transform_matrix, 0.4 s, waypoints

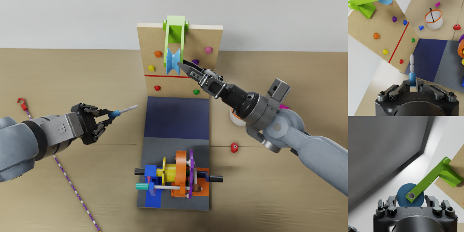R 557 -15 370, 40 85 35, 71 -5 -70, 59. L 481 160 255, 57 -39 -73, -82 -35 -46, 14. Camera 152 1 913, 45 0 -90, 0 -100 0
right matrix: 0.579 0.712 0.399 0.557 -0.526 -0.048 0.849 -0.015 0.624 -0.701 0.346 0.370; gripper: 0.059
left matrix: 0.078 -0.819 0.569 0.481 -0.854 -0.350 -0.386 0.160 0.515 -0.456 -0.726 0.255; gripper: 0.014

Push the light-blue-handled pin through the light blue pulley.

right matrix: 0.579 0.711 0.399 0.557 -0.526 -0.048 0.849 -0.015 0.623 -0.701 0.346 0.370; gripper: 0.018
left matrix: -0.394 -0.704 0.591 0.560 -0.844 0.022 -0.536 0.121 0.364 -0.709 -0.603 0.373; gripper: 0.000
